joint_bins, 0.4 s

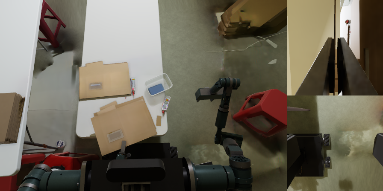R joints -71 73 100 -112 17 132 -5, 429 -423 134, 1 -1 -100, 1 -100 1, 80. L joints -41 -86 149 -90 146 65 -28, 182 91 77, 99 -16 0, 0 0 -100, 2. Camera 61 -16 1291, 33 -2 -94, -3 -100 1

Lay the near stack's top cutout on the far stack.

128 128 128 128 128 128 128 255 132 129 131 119 128 125 134 0
